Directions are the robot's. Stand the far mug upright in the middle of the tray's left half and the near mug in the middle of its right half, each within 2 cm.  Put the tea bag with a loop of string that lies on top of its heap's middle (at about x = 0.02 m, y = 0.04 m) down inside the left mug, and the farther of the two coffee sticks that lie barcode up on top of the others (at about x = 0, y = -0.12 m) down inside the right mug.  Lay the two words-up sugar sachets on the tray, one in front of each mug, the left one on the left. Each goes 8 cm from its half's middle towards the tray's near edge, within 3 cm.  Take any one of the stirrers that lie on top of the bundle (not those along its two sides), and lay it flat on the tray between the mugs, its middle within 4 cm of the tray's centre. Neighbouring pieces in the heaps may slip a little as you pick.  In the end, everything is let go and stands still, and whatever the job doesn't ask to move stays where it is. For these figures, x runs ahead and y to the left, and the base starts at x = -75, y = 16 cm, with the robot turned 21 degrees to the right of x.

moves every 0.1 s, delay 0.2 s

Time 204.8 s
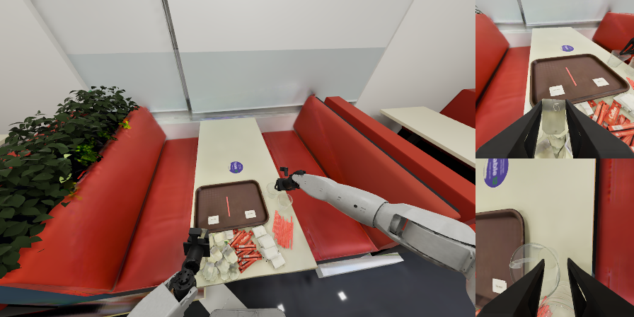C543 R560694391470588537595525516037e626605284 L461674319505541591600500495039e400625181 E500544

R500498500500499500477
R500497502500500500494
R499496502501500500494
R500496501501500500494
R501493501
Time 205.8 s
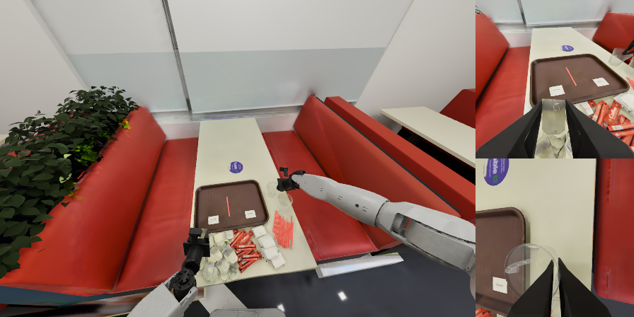C543 R560692390471589537596524517007e627603284 L461674319505541591600500495039e400625181 E500544

R472490494500497500494
R463496491500496501494
R456499490500497501494
R456500490499497501494
R457501489499497501494
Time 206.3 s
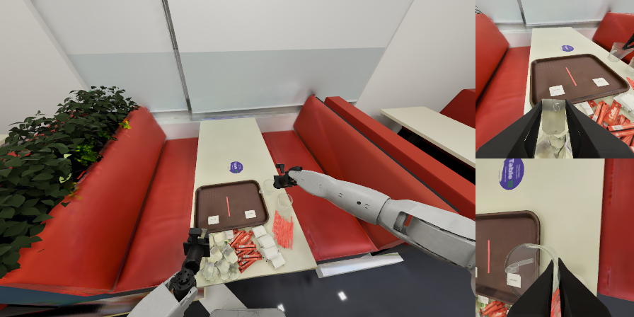C543 R551685389471589537596523518007e626602285 L461674319505541591600500495039e400625181 E500544

R459501490500497501494
R460500490500497501494
R459500490500497501494
R459500489499497501494
R458500489500497501494
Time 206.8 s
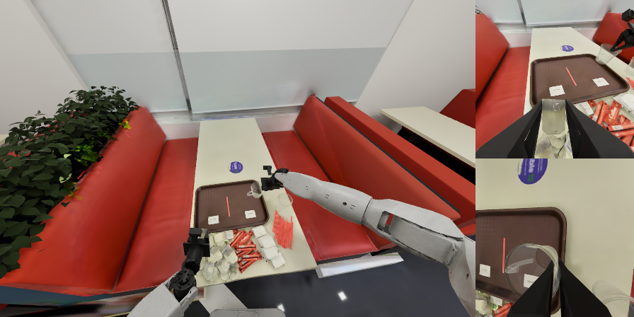C543 R534686385470588535595524522007e618605288 L461674319505541591600500495039e400625181 E500544

R458500489500497501494
R459501490500497500494
R459501490499497500494
R459500490500497501494
R459499490500497501494
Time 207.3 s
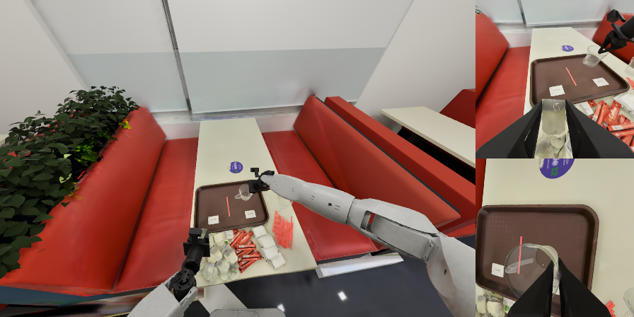C543 R516686381468589534594524526007e609608291 L461674319505541591600500495039e400625181 E500544

R461500490500497500494
R460500490499497500494
R459500490500497501494
R460499490500497501494
R460500490
